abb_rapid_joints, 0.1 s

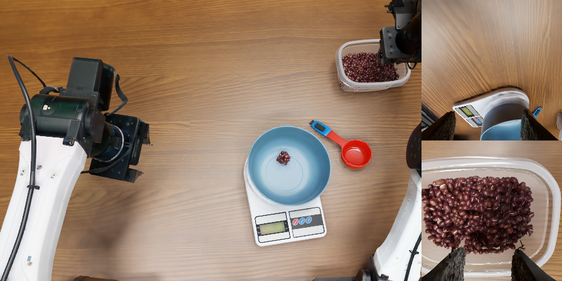R joints -13 133 123 -73 -3 -13, 480 -354 116, 16 1 -99, 2 -100 -1, 32. L joints -8 81 75 -77 17 -84, 250 167 209, 8 -29 -95, 96 -25 15, 48. Camera 33 42 912, 33 0 -95, -4 -100 -1
T_ROB_R: MoveAbsJ [-12.7,133.4,123.5,-73.3,-2.9,-12.8], vmax, fine, tool0;
T_ROB_R: g_MoveTo 31.7;
T_ROB_L: MoveAbsJ [-8.1,81.0,75.4,-76.8,16.5,-84.1], vmax, fine, tool0;
T_ROB_L: g_MoveTo 47.9;

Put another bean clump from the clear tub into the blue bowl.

T_ROB_R: MoveAbsJ [-11.3,137.9,127.3,-74.7,-1.8,-11.6], vmax, fine, tool0;
T_ROB_R: g_MoveTo 31.9;
T_ROB_L: g_MoveTo 48.0;
